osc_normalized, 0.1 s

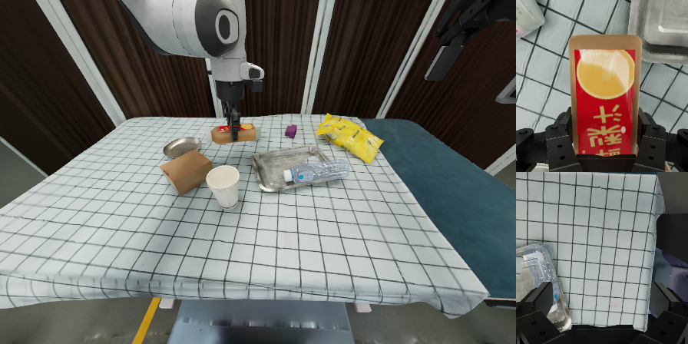R 323 -243 301, -2 0 -100, -100 -1 2, 85. L 578 94 96, -3 6 -100, -94 -33 0, 49. Camera 105 -11 357, 74 4 -67, 4 -100 -2

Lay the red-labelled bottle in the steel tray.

[0.000, 0.000, 0.000, 0.000, 0.000, 0.000, -1.00, -0.015, -0.141, 0.003, -0.011, -0.003, -0.012, 0.80]
